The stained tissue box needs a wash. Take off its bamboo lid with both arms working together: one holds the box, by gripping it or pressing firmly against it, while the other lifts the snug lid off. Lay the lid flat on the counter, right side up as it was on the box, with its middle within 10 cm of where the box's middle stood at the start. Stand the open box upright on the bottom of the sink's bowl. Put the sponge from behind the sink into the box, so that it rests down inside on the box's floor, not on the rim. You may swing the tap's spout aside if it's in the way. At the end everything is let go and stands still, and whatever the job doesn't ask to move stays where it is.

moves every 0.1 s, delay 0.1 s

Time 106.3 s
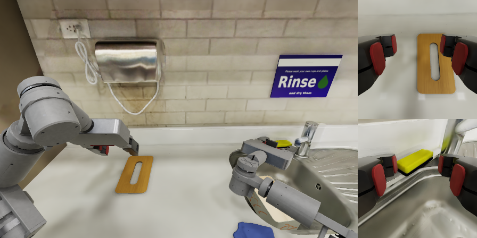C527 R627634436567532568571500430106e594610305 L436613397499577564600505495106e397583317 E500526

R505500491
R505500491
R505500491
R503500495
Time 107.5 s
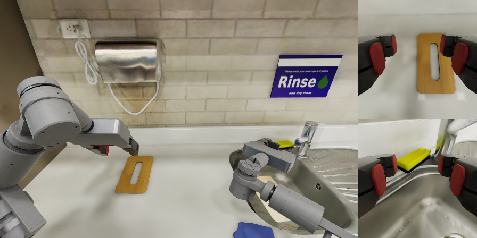C527 R627633432567532567571500429106e595612304 L436613397499577564600505495106e397583317 E500526

R498499501
R499500502
R498500503
R498500503
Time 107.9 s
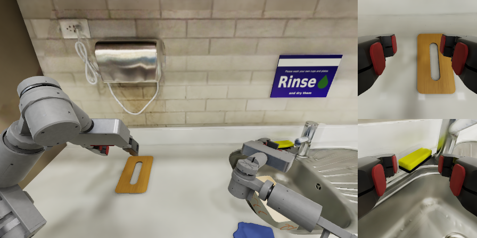C527 R626633432567532567571500429106e594611305 L436613397499577564600505495106e397583317 E500526

R498499504
R499499503
R498500503
R498500503
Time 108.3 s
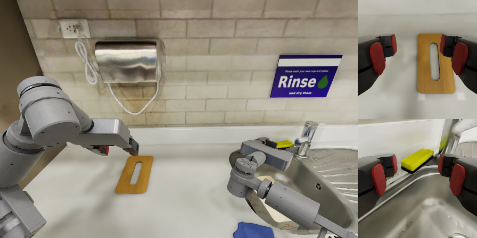C527 R625633434567532567571500429106e593610305 L436613397499577564600505495106e397583317 E500526

R498499503
R498499504
R499500503
hold
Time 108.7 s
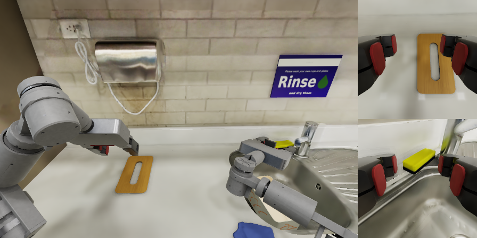C527 R625633435567532567571500429106e592609306 L436613397499577564600505495106e397583317 E500526

hold
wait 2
R504500501
R509501503501500500500
R506501502
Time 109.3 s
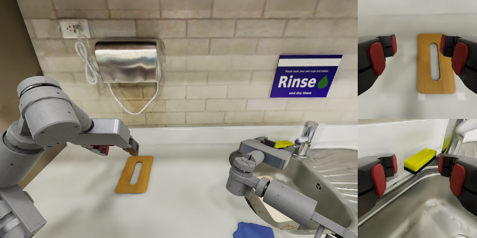C527 R625633436567531567571500430106e592609306 L436613397499577564600505495106e397583317 E500526

R507500501
R509501502
R507500502
R506500501
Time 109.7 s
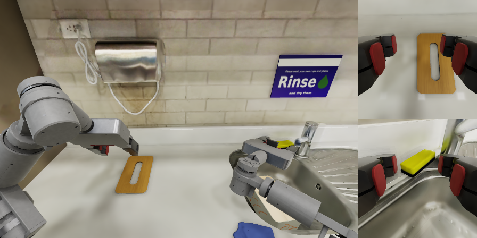C527 R628633437567531568571501429106e594610306 L436613397499577564600505495106e397583317 E500526

R507500500
R505500498
R503499496
R503499495
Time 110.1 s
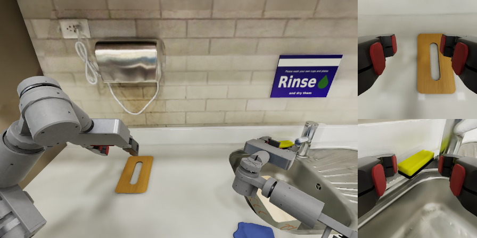C527 R630634437567531568571501430106e596610305 L436613397499577564600505495106e397583317 E500526

R503500495
R502500498
R502499498
R502499497
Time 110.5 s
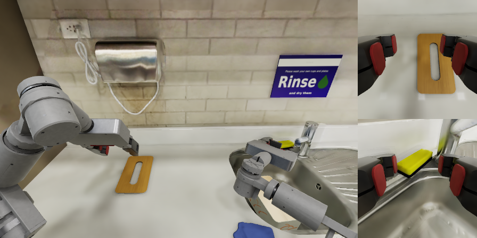C527 R631634435567531568571501430106e598611305 L436613397499577564600505495106e397583317 E500526

R502500497
R500500499
R498499502
R497499503
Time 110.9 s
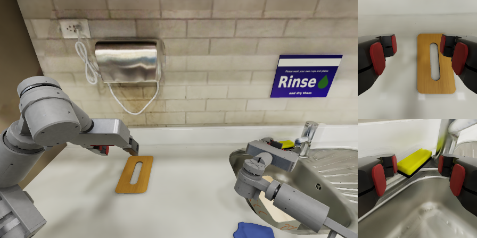C527 R632634434567531567571501429106e598612304 L436613397499577564600505495106e397583317 E500526

R497499503
R498499502
R498500502
R497500502
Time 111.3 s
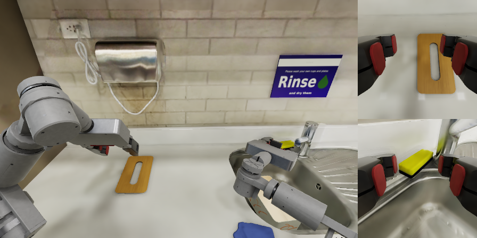C527 R631634435567531567571501429106e597611305 L436613397499577564600505495106e397583317 E500526

R497499503
R497499503
R498500502
hold
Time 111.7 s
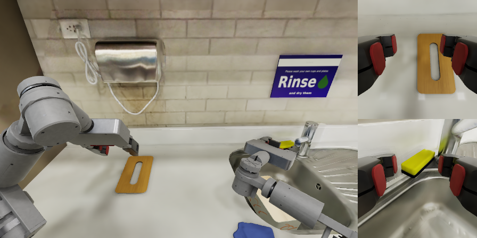C527 R630634436567531567571501429106e596610305 L436613397499577564600505495106e397583317 E500526

hold
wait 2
R500499502501501500491
R500500504501502500491
R500500505500502500487
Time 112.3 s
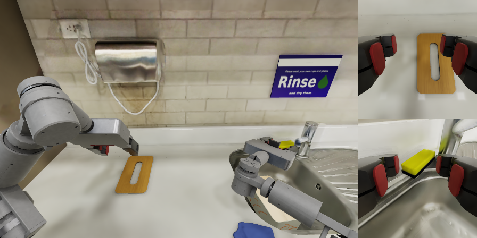C527 R630634437568531567570501428095e594609306 L436613397499577564600505495106e397583317 E500526

R500500505500502500491
R499500505500503500500
R499500505500503500487
R499500503500501500490
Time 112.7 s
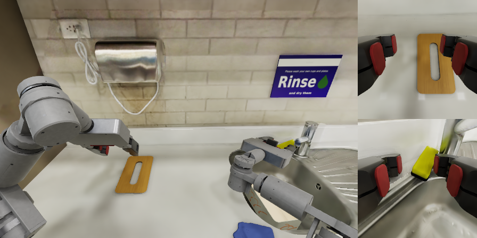C527 R630634439571531564567501426076e589605308 L436613397499577564600505495106e397583317 E500526

R500500502500500500505
R503500501500500500506
R503500501
R503500500
